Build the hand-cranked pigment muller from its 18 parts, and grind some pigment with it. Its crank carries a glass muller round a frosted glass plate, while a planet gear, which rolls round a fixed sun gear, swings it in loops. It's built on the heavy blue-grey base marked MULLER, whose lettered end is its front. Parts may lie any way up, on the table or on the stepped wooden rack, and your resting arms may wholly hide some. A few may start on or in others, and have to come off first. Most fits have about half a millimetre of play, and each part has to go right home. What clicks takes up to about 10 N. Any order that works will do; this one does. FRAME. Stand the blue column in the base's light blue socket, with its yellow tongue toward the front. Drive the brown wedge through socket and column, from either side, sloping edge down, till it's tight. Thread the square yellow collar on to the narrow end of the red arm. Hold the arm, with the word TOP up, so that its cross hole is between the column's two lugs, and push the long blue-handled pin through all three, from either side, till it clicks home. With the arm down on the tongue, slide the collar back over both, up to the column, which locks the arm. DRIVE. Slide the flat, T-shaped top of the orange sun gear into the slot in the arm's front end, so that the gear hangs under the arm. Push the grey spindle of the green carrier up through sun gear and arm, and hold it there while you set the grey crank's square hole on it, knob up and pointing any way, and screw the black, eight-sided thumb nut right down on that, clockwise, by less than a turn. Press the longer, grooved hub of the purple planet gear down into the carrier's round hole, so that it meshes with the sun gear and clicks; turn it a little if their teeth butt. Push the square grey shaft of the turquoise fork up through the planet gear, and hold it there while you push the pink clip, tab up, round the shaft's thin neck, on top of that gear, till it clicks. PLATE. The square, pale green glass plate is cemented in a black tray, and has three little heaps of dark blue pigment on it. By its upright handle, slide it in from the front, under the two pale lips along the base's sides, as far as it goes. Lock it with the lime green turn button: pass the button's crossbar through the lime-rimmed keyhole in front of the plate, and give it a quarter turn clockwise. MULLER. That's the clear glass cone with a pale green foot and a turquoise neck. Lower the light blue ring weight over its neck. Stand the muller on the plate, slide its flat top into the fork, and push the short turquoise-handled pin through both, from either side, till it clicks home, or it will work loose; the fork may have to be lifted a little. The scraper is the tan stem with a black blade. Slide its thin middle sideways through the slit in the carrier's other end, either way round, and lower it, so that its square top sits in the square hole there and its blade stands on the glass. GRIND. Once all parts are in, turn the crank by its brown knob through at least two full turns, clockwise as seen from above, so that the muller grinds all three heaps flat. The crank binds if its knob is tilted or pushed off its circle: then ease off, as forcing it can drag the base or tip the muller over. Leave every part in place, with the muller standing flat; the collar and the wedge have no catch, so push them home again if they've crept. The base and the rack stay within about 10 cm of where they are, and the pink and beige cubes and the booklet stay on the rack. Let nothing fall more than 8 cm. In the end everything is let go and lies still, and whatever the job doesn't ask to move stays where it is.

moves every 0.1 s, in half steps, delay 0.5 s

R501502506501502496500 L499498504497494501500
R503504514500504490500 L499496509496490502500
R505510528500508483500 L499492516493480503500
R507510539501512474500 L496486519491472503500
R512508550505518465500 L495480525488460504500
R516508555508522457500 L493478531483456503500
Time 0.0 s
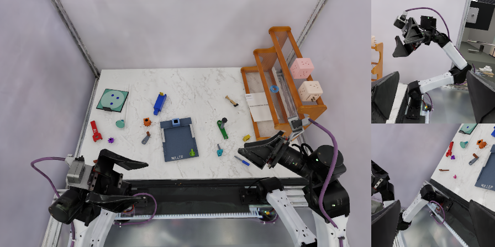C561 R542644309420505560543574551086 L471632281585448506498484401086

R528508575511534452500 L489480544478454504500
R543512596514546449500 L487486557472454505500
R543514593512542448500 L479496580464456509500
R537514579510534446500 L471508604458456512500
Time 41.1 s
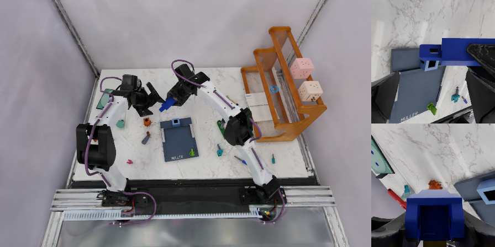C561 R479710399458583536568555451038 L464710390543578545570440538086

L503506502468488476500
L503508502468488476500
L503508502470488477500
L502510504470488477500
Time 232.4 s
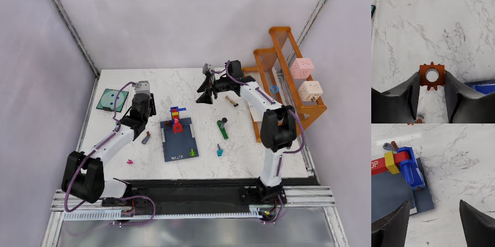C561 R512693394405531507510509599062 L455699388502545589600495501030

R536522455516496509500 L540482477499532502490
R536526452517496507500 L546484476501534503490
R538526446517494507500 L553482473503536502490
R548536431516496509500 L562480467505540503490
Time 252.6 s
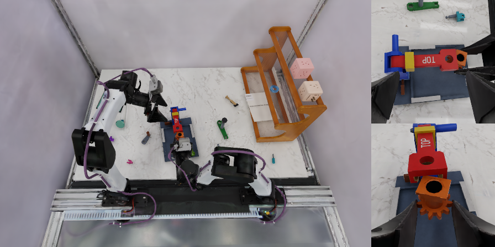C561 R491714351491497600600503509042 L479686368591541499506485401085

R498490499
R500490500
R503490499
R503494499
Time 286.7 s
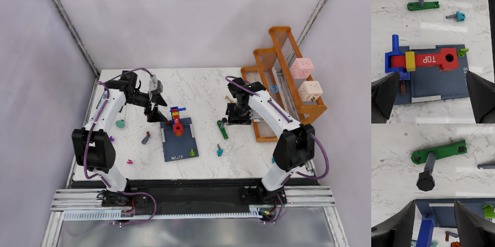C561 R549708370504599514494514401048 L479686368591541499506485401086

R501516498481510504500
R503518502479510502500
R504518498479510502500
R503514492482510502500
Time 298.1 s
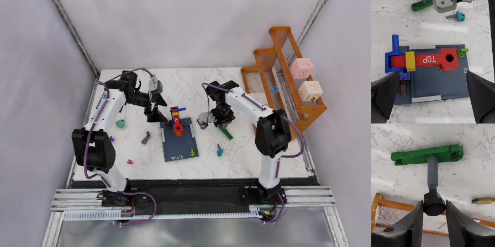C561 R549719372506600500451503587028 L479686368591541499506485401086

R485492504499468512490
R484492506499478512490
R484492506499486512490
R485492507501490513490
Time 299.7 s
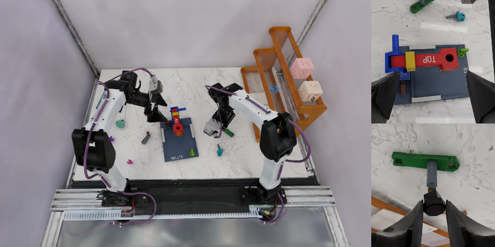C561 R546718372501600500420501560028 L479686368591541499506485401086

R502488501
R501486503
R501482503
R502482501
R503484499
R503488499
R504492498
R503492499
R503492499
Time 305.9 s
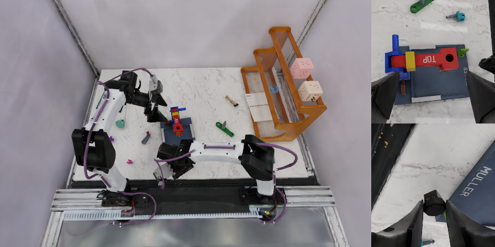C561 R496734320487599504444489582027 L479686368591541499506485401086

hold
hold
hold
hold
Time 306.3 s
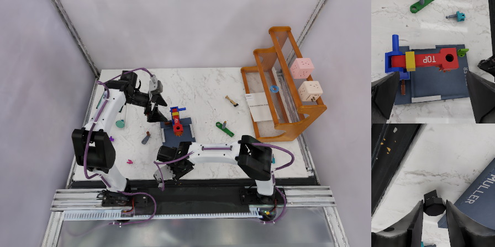C561 R496735320486599505444488582027 L479686368591541499506485401086

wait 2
R500502500500502500490
R499508502
R499512502
R499516502499502502490
R499516502
R502514501
R499510502
R499510502
R500510500
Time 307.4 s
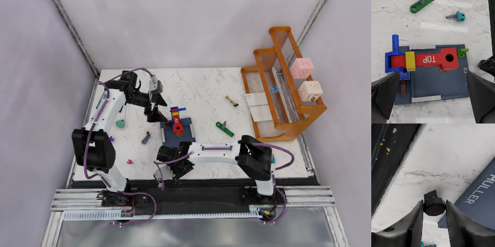C561 R496735320486599505444488582027 L479686368591541499506485401086

R502510501
R502508501
R502506501
R500504500
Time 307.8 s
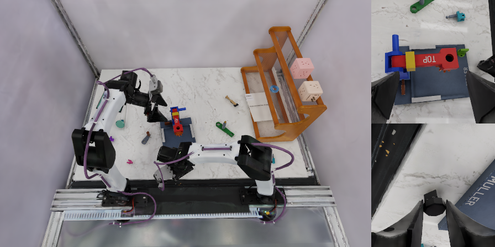C561 R496736320486599505444488582027 L479686368591541499506485401086

R500504500
hold
hold
R500500500500500500514
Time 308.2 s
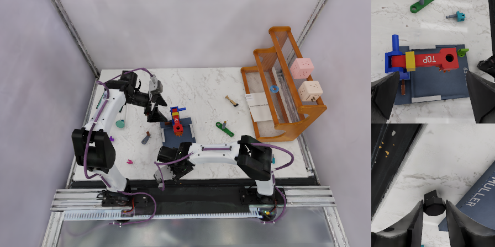C561 R496736320485599505444488582027 L479686368591541499506485401086

R500500500500500500514
R500500500500500500514
hold
hold
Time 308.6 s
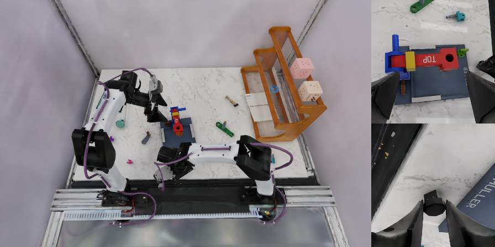C561 R496737320486599505444488582027 L479686368591541499506485401086

hold
hold
hold
hold
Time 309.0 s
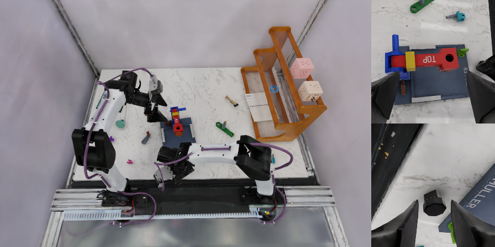C561 R496737320486599505444488582040 L479686368591541499506485401086

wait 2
R501484498
R504470498
R513452499501506506500
R522434503501510513500
R529426511501520527500
R542428517502526536500
R546440522500532542500
R537450521500532546500
R528454522499534550500
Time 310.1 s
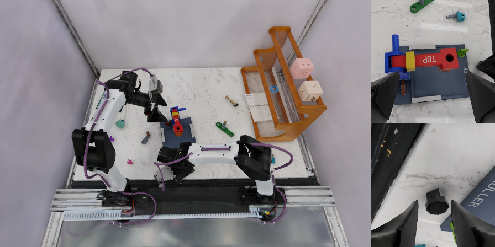C561 R497735319486599505446488583041 L479686368591541499506485401086

R526454525500532553500
R526454533498532555500
R527456535499532558500
R532464542499532558500
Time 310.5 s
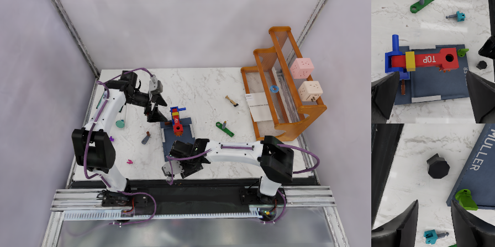C561 R507728322474596509460480590041 L479686368591541499506485401086

R536470547499530558500
R537476552498526555500
R536478557500522553500
R518478544501512544500
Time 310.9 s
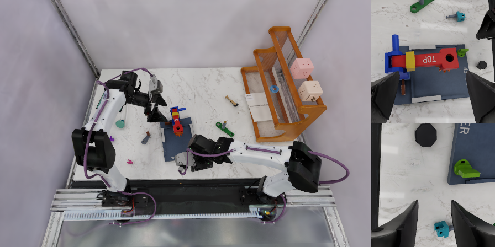C561 R516724326457589516483475595041 L479686368591541499506485401086

R520478545502508546500
R523478548505508545500
R520478541508504542500
R526476547510506541500
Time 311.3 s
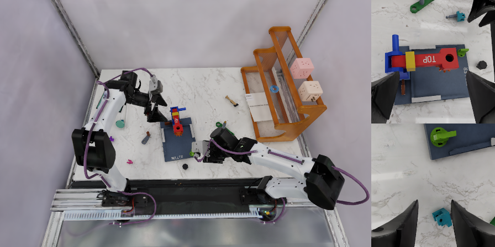C561 R527725334444579525508476597041 L479686368591541499506485401086

R525474549511504544500
R522474545511502540500
R530478548513506541500
R530482548513504541500
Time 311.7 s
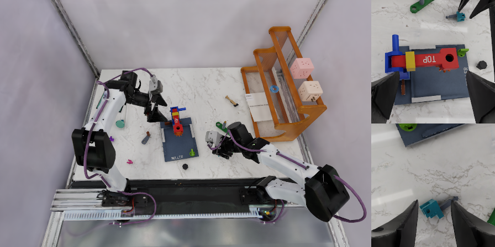C561 R536727341436570531527482595041 L479686368591541499506485401086

R521484539514500536500
R531488543517508536500
R530488541519510535500
R522486532518508530500
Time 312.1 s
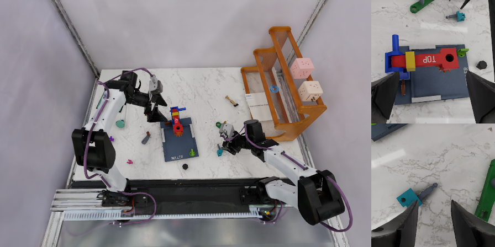C561 R543727348430560539540488591041 L479686368591541499506485401086

R526488533518512527500
R518484530521512526500
R521490526519514525500
R516486523518510520500
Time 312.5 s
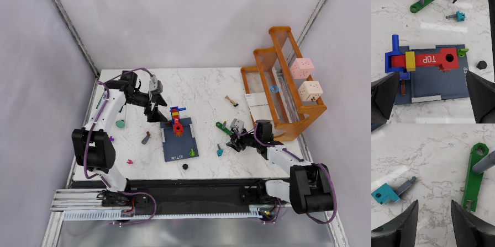C561 R551730353426549546550495586041 L479686368591541499506485401086

R509476526520506516500
R509472526522504513500
R511480520518506513500
R510484514516506511500
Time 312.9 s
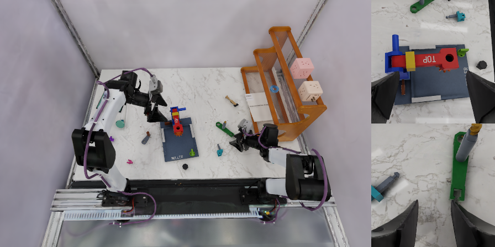C561 R557734356427541555561500579041 L479686368591541499506485401086

R505482513516504509500
R507480515516504509500
R509482516516504509500
R510484514514504507500
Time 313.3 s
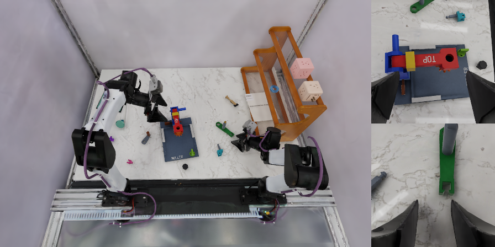C561 R559735358429535561566502575041 L479686368591541499506485401086

R505482511514500505500
R502482508512498504500
R500482507510498502500
R498484506509496501500
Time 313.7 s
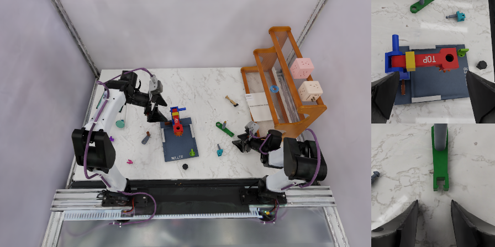C561 R561736359431532565570503572041 L479686368591541499506485401086

R498484503509496501500
R498484503509496501500
R498484503509496501500
R498488503506498502500
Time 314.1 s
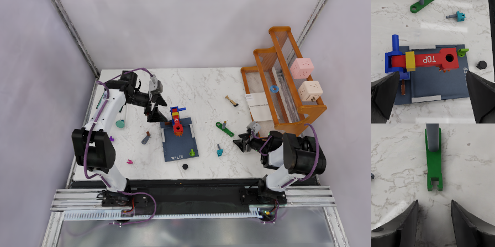C561 R562736360432529567571503570041 L479686368591541499506485401086

R497492501
R498496499
hold
hold
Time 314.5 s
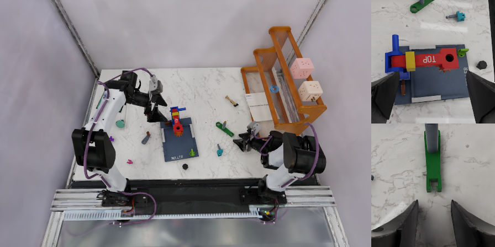C561 R562735360431527567571502571041 L479686368591541499506485401086

hold
hold
R494502508
R486504517501500498500
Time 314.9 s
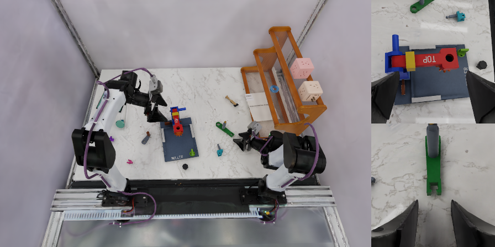C561 R562734360431526567570501571041 L479686368591541499506485401086

R480508522
R479512527
R486508531
R491500538505504496500
R495496538507504497500
R495498538505504496500
R493500534504504498500
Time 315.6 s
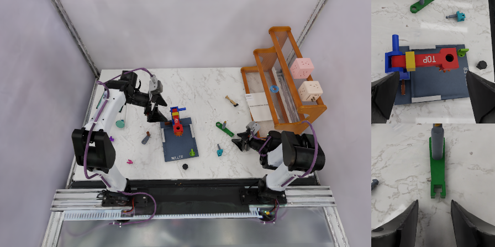C561 R559736360429526565568503573041 L479686368591541499506485401086

R490502535504504498500
R494502530504504498500
R498500528504506498500
R501500523502506497500
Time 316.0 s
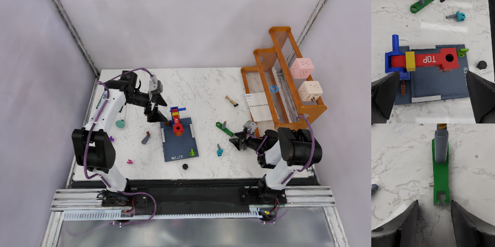C561 R557736362429526566569503573041 L479686368591541499506485401086

R502500521502504497500
R501500520
R501500520
R501502516
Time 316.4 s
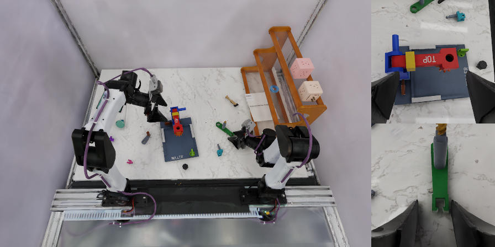C561 R556736364429525566568502573041 L479686368591541499506485401086

R502504508
R502504501
hold
R500502500498500499460
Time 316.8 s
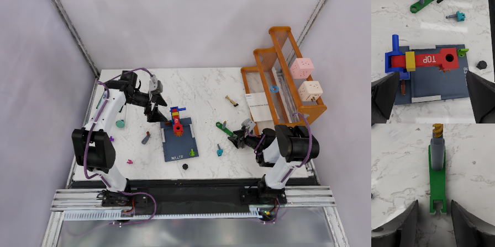C561 R556736365430525567569501572041 L479686368591541499506485401086

R498502499498500499460
R498502499500500500473
R499500497500500500481
R501500498500500500481
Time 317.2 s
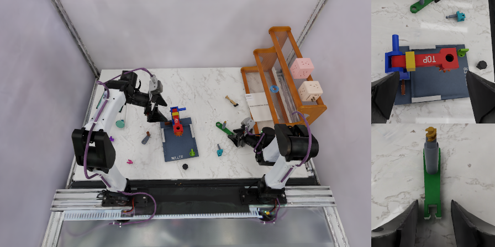C561 R556736367431526568570500571041 L479686368591541499506485401086

R501500498500500500481
hold
hold
hold
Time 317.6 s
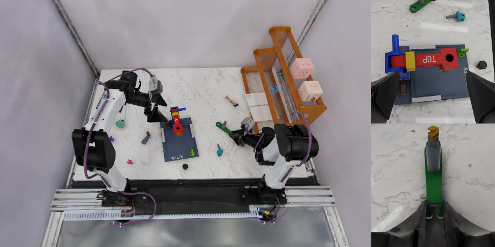C561 R556736367431526567570501571020 L479686368591541499506485401086

hold
R499486497 L500502500494496501500
R499470497 L498502499490492500500
R488456496500496500490 L496504499480486498500
R475450495500490500490 L492508497473480496500
R448458488498482499490 L491508496466474496500
R427468483494474498490 L489504495465472495500
R431480484494476498490 L492494497472474495500
R430484481494474498490 L492490497473474493500
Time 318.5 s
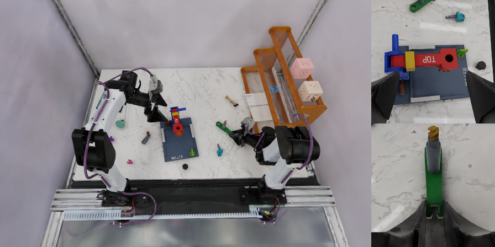C561 R556733366431526568570500572020 L479687368591541500508482402086

R430484481497472498490 L491492499473474493500
R427480479501470498490 L491494499473476493500
R422482475506466499490 L490496500470474494500
R420486469507462500490 L491496499467472494500
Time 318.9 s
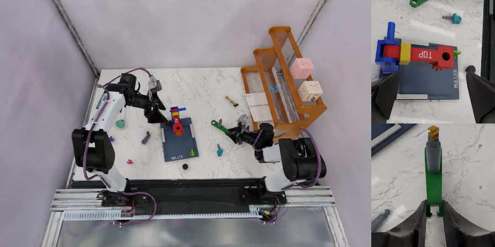C561 R546727364423526558560499580020 L478690367591540503519465408086

R430492471506466502490 L494496498470476494500
R429500465504462501490 L491496499469472493500
R427506461503460502490 L490498500466470493500
R441500469505466503490 L490498500473474496500
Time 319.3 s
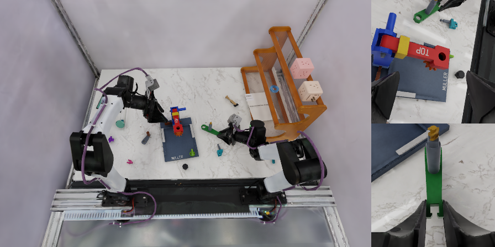C561 R535726360416528546549502587020 L477690367592539508528452417086

R442502475507470505490 L491496503472472495500
R445502481508474506490 L491498503469470496500
R454496490508478506490 L489500502475474497500
R453494501510482507490 L488502504474474499500
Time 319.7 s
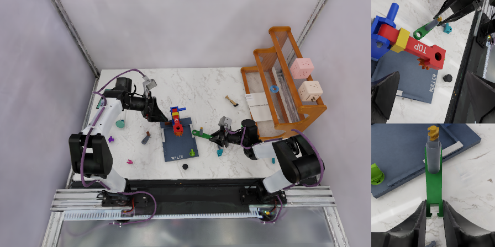C561 R525727354410529532534502594020 L476692365592539512535437430086

R458492512512488508490 L488502506474474499500
R458494515513490506490 L489504505476474500500
R460498511512492508490 L488504504474474499500
R468496514510496507490 L488502506476474500500
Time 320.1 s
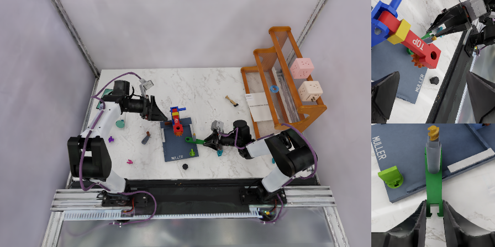C561 R518731349407531519522505597020 L475692364591538516540426446086

R474498516508498506490 L488502506477476501500
R478500514505500503490 L488502506482478502500
R485500511 L488506504476474500500
R489500509 L486508503470470498500
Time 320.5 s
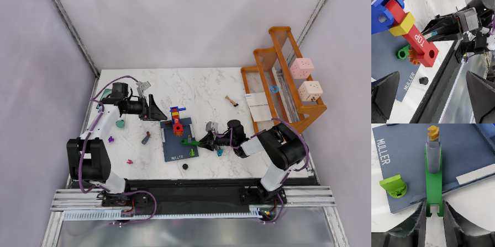C561 R513732350406529515517503599020 L474693364590539519544419461086

R493500507 L483508503467468499500
R494500505 L485506504468468500500
R494500505 L488504506476474500500
R494500505 L488504506482478502500
